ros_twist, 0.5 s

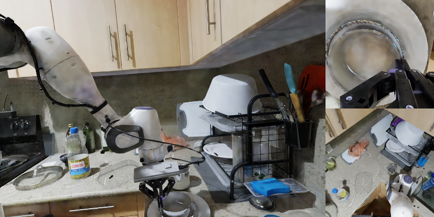R 450 -202 55, 7 -3 -100, -77 64 -7, 4. Camera 88 -642 457, 68 73 -12, 72 -69 -8

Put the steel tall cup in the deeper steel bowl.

twist: {linear: {x: 0.000, y: 0.000, z: -0.001}, angular: {x: 0.00, y: -0.01, z: 0.00}}
gripper: {position: 0.022}
